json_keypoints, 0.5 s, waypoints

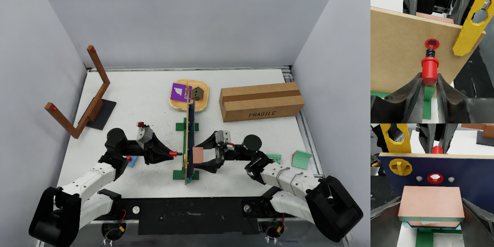R 156 -28 184, 2 100 1, 100 -2 -1, 64. L 165 73 185, -3 -100 -3, -97 2 22, 16. Camera -161 5 959, 51 1 -86, -1 -100 -2
{"right": {"points": [153.6, -147.8, 182.0, 113.9, -27.1, 184.0, 197.9, -28.7, 183.2]}, "left": {"points": [168.2, 192.9, 187.7, 147.1, 73.4, 188.6, 182.5, 72.6, 180.5]}}

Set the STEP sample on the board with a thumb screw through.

{"right": {"points": [153.9, -133.8, 185.4, 136.8, -13.2, 187.6, 179.2, -14.6, 187.6]}, "left": {"points": [166.2, 184.9, 188.2, 152.9, 65.3, 186.7, 172.4, 64.8, 182.4]}}
